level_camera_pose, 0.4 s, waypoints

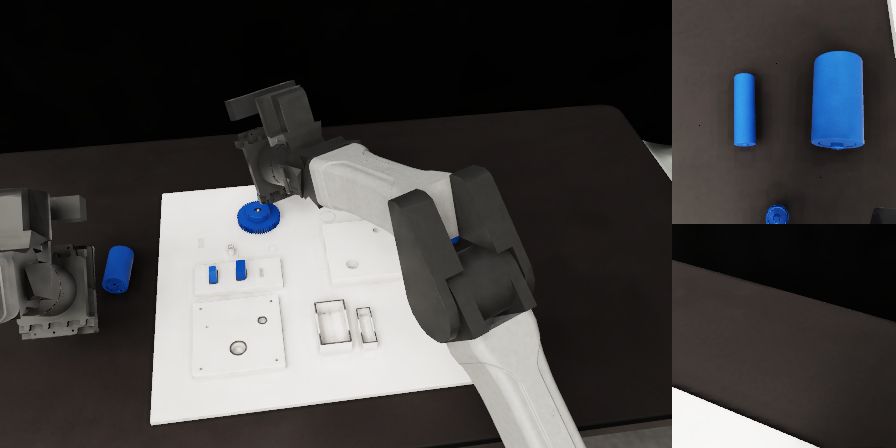R -101 668 730, -42 55 72, 86 0 51, 13. L -315 679 485, -8 80 59, 99 0 14, 32. Camera 706, 0 71 70, 100 0 0
R475667433458555572586500551013 L421670371492580559599500514032

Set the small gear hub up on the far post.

R475669432457555572586500551000 L420671377490577563599500514032
